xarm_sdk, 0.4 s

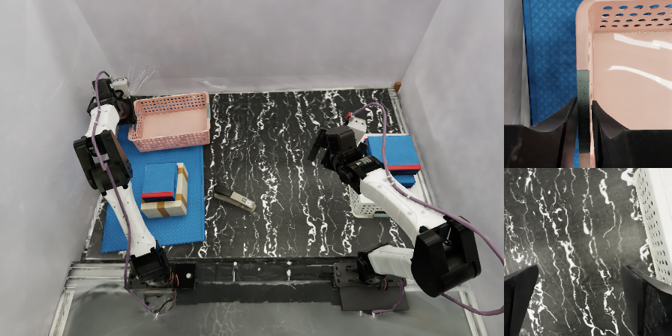R 323 -208 154, 77 -4 -63, -26 -93 -25, 90. L 554 483 89, 67 8 -74, 12 -99 -1, 11. Camera -200 -12 960, 52 4 -85, 0 -100 -5
right.set_servo_cartesian([322.9, -208.0, 154.3, -158.2, -47.2, -31.6])
right.set_gripper_position(850)
left.set_servo_cartesian([553.7, 482.7, 89.4, -179.6, -42.5, 6.4])
left.set_gripper_position(108)

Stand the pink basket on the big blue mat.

right.set_servo_cartesian([323.0, -208.0, 154.4, -158.2, -47.2, -31.6])
left.set_servo_cartesian([560.6, 543.3, 105.0, -179.3, -46.7, 2.9])
left.set_gripper_position(0)
